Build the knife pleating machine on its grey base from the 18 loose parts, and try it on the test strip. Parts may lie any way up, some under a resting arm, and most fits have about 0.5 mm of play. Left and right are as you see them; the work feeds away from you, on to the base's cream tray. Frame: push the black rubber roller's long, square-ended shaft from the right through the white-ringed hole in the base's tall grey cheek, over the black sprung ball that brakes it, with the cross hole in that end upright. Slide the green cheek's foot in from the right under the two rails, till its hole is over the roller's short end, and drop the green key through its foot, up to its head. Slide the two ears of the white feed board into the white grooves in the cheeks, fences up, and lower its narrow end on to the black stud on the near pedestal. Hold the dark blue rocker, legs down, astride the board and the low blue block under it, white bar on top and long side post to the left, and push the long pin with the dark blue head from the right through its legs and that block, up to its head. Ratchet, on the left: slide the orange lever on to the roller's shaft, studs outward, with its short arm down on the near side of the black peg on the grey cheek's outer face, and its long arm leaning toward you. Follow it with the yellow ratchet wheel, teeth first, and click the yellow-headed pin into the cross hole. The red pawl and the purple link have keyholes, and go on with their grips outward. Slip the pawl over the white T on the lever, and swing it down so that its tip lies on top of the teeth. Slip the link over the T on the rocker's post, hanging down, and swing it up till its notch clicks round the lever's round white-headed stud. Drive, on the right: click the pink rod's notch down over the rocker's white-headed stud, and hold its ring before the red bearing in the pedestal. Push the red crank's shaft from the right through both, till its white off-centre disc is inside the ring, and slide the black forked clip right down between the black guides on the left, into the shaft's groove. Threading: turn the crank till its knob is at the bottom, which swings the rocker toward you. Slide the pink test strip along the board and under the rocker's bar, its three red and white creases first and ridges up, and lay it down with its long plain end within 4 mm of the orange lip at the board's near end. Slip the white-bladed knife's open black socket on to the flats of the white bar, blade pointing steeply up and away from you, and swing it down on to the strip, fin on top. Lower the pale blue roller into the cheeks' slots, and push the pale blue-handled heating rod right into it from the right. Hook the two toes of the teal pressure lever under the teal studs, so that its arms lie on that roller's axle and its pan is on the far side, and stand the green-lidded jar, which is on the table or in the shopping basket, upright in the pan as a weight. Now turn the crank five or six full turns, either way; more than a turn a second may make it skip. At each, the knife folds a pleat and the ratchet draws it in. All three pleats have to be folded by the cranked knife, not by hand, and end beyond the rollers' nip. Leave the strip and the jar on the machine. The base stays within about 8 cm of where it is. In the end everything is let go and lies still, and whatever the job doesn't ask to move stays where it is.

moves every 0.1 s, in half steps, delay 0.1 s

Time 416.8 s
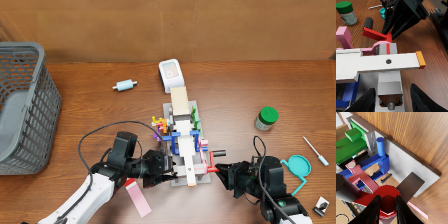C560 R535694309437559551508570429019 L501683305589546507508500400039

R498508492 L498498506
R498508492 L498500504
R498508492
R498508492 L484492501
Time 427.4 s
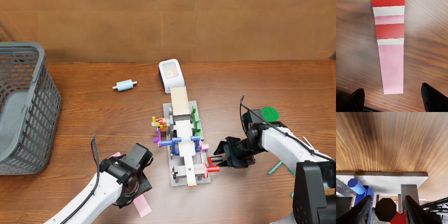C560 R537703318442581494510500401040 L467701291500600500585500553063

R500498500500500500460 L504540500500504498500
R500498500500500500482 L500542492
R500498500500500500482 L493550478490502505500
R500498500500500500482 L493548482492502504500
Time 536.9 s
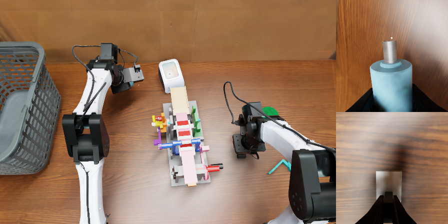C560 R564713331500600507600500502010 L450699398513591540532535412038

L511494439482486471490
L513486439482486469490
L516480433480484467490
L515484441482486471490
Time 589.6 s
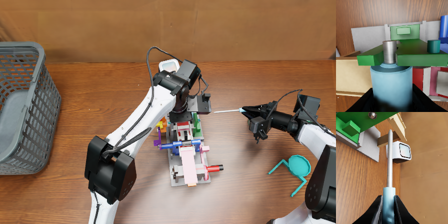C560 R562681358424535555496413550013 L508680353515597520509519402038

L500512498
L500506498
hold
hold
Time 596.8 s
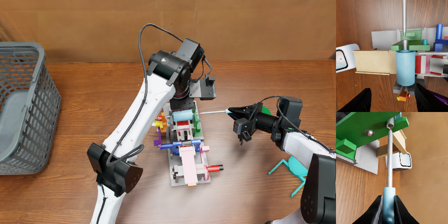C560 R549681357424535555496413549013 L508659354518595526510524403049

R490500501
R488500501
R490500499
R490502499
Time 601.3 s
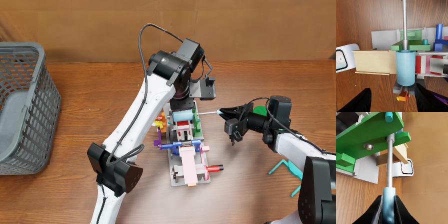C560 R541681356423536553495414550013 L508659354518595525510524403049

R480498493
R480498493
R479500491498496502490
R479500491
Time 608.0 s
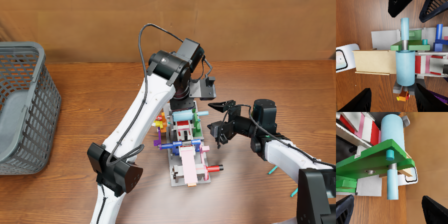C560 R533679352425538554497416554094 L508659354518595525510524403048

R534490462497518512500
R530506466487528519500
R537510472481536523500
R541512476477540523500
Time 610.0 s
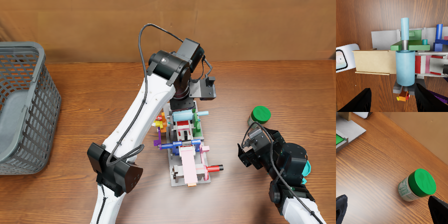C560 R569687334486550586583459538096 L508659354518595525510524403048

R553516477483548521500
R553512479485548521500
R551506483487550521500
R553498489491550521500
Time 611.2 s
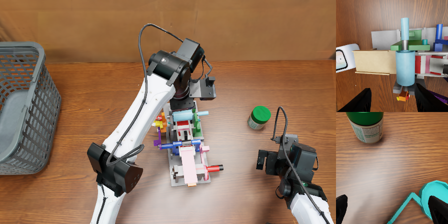C560 R591698321521577560597491478096 L508659354518595525510524403048

R552492493491546517500
R552494493491546517500
R552494493493546514500
R550496493491546515500
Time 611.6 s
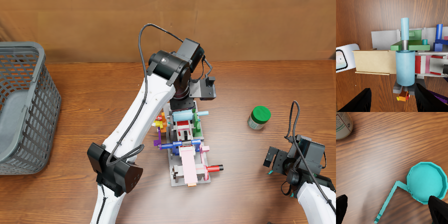C560 R598700317526585546590497456096 L508659354518595525510524403048

R552496493491546515500
R550496495491544513500
R544494496495538510500
R536494498496532508500
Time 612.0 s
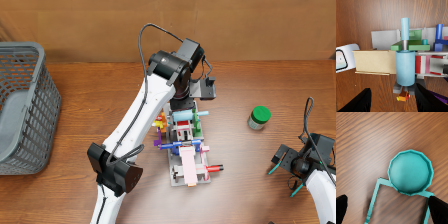C560 R605701314526591532578499437096 L508659354518595525510524403048

R526492503498522504500
R522492505498518502500
R522492505498518502500
R526492503498518502500
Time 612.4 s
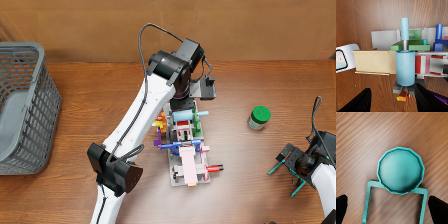C560 R607702313526593526571500429096 L508659354518595525510524403048

R526492503498518502500
R526494503496518502500
R522494505498514500500
R516492507500510498500
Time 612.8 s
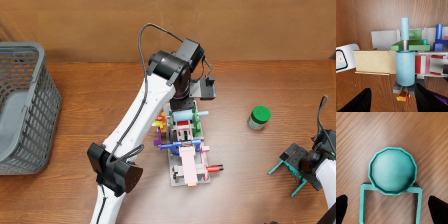C560 R610703312524595521565500424096 L508659354518595525510524403048

R512490507502506498500
R510490507
R510490507
R508490508
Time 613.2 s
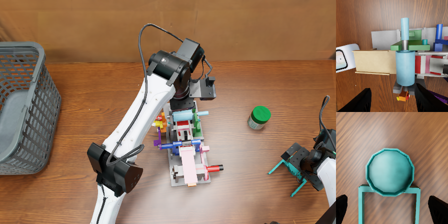C560 R611702312525595521563500423096 L508659354518595525510524403048

R508492508
R504496504
hold
hold
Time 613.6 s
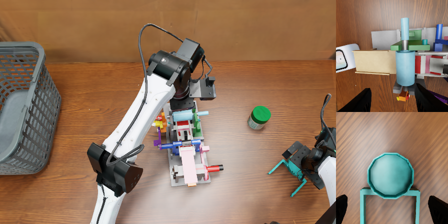C560 R612702313526594521563500422096 L508659354518595525510524403048

hold
R508522506
R515540509500500498500
R512544507
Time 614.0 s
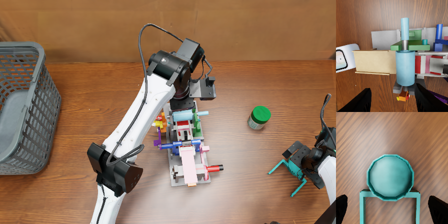C560 R614703315527594522562501422096 L508659354518595525510524403048

R504546496
R499546490494498502500
R497548486492498502500
R495542484492498502500
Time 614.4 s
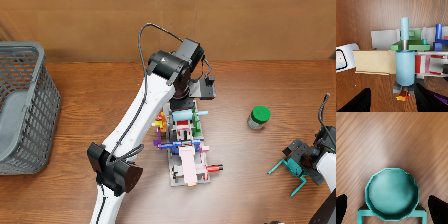C560 R616708317528593523562501421096 L508659354518595525510524403048

R493538484494498502500
R493534484
R493536482494498502500
R493536482494498504500
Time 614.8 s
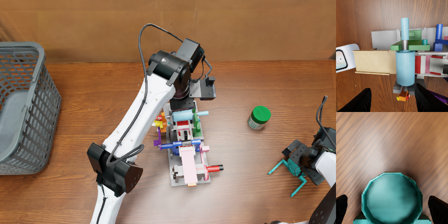C560 R617711318528593523561500421096 L508659354518595525510524403048

R493536482494498504500
R491532482494496502500
R487526483494496502500
R487522483494496502500
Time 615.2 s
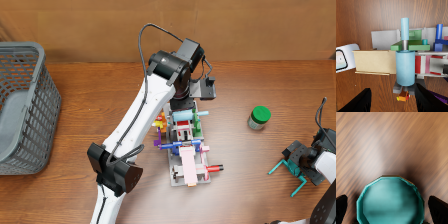C560 R617713318528593522561500421096 L508659354518595525510524403048

R487520483494496502500
R487518483494496502500
R487518483494496502500
R489514487496496502500
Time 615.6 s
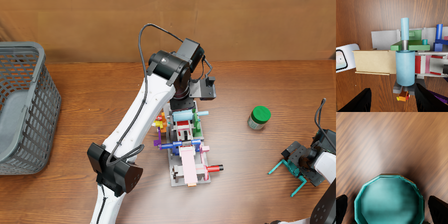C560 R617714317528594521561500421096 L508659354518595525510524403048

R494508492
R496504498
hold
hold
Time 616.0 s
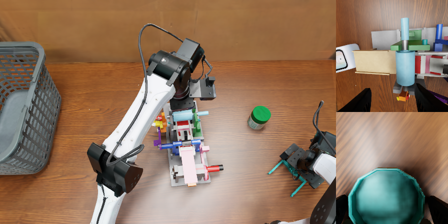C560 R616715316527594520562499421096 L508659354518595525510524403048

hold
R498500500500500500478
R498500500500500500478
R500500500500500500488
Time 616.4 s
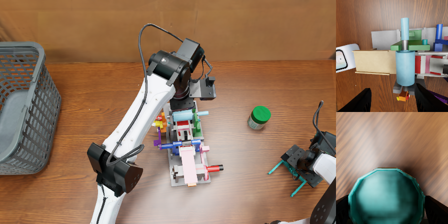C560 R616715316527594520562499422079 L508659354518595525510524403048

hold
hold
hold
R500500500500500500506
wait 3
L474488499497508490500
L448476499495516482500
L438466497493520478500
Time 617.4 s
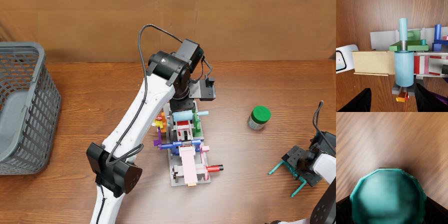C560 R616715316527594520562499422079 L506660353521595522509521403048

L430452500498526470500
L435454489500534466500
L457464486500532470500
L455474486506534466500
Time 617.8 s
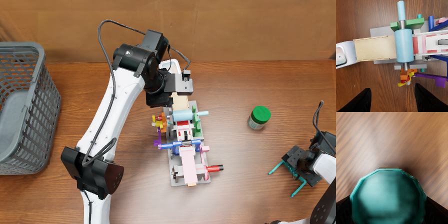C560 R616715316527594520562499422079 L492653354535592519504519402048

L449488481506536462500
L440508473508536458500
L440520473512534455500
L465518474510530463500
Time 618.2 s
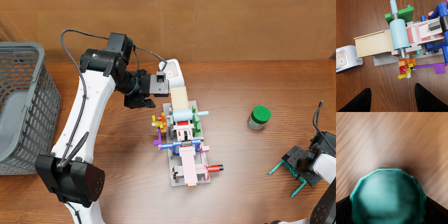C560 R616715316527594520562499422079 L481655352553583516496521402048

L474524467512526465500
L478530467514522467500
L472532461512518469500
L485514477511512477500
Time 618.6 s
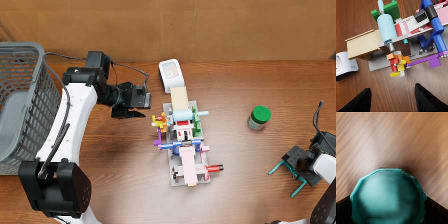C560 R616715316527594520562499422079 L475663347566574513491525404048

L491508478511510479500
L493508478513508481500
L487510475511506481500
L489510479509506483500
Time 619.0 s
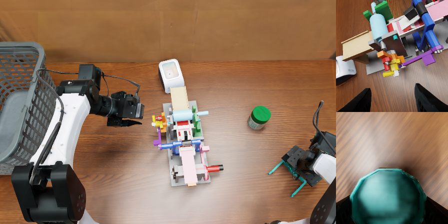C560 R616715316527594520562499422079 L472666343572568515491530405048

L491506482507506486500
L493504486507504486500
L493502488507504488500
L493502488507504488500
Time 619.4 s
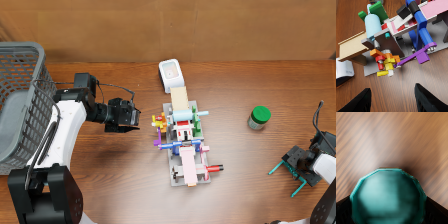C560 R616715316527594520562499422079 L471668341575564515491532406048

L493502488507502488500
L493502490507502490500
L496498494506502492500
L498494498504502494500
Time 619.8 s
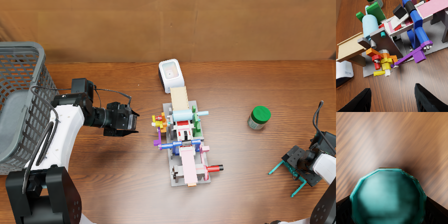C560 R616715316527594520562499422079 L470670339577562515491535407048

L498494500504502494500
L498494500502500494500
L498494500502500494500
L498496498
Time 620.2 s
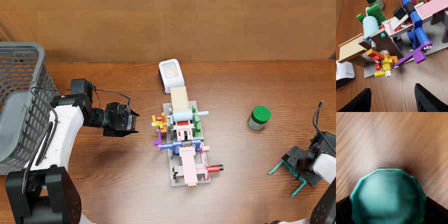C560 R616715316527594520562499422079 L470669339578560516491536407048

hold
hold
hold
hold
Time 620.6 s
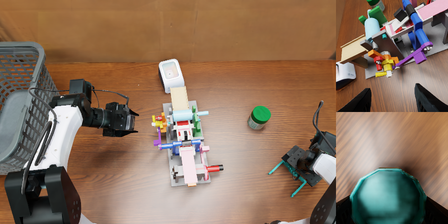C560 R616715316527594520562499422079 L470669339579559516492536407048

hold
R500482500500500500490
R500464500
R500446502
R507432512
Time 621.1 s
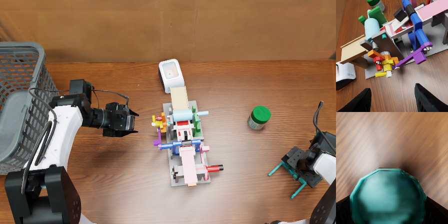C560 R614715312524596515562497422079 L470669339579559516492536407048

R490424539512490499490
R469422554512482503490
R445428561513474509490
R455442556514480507490
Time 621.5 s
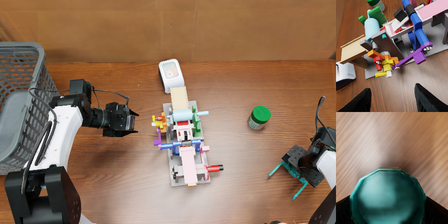C560 R609708314520597515567498425079 L470669339579559516492536407048

R453440555514480507490
R443436549509478510490
R431428556509476512490
R453438553514484507490
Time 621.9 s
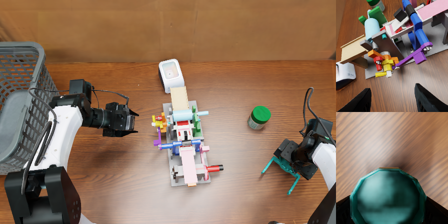C560 R600703318512598514575501434079 L470669339579559516492536407048

R453438549512486505490
R440438541506484506490
R429430550506482506490
R427430554508484504490
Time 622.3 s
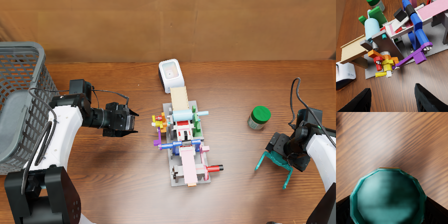C560 R591697323507599514582502443079 L470669339579559516492536407048

R425434552506486502490
R425438550504486500490
R427444552504488496490
R431446554508490492490
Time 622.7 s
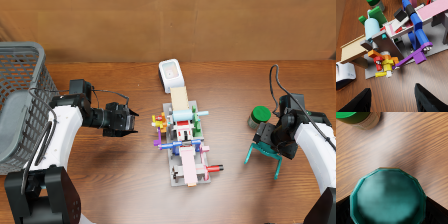C560 R578689329505599513588502453079 L470669339579559516492536407048

R433448554509490487490
R435448554513492485490
R437448555517492483490
R439448553519492483490
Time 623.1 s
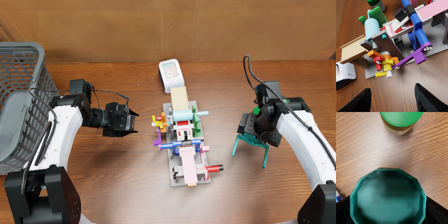C560 R566683336509598518593498463079 L470669339579559516492536407048

R462458538515498487490
R462456538519498489490
R454452543523494489490
R437444553529490488490
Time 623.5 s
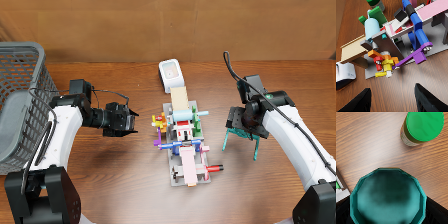C560 R558679341514596525595494469079 L470669339579559516492536407048

R431440556532488490490
R433438554534488492490
R433438552534488494490
R433436550534488496490
